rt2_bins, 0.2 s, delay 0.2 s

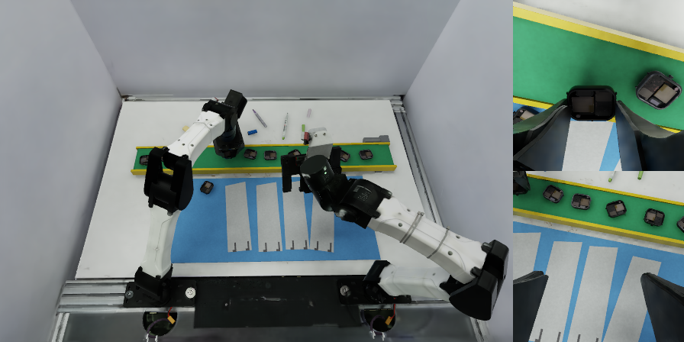R 267 -100 248, 86 18 -49, 19 -98 -3, 89. L 448 118 83, 33 8 -94, 26 -97 1, 44. Camera -162 26 962, 52 0 -86, -1 -100 -1

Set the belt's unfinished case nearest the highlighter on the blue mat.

0 128 128 128 128 128 128 1 111 131 129 129 129 99 148
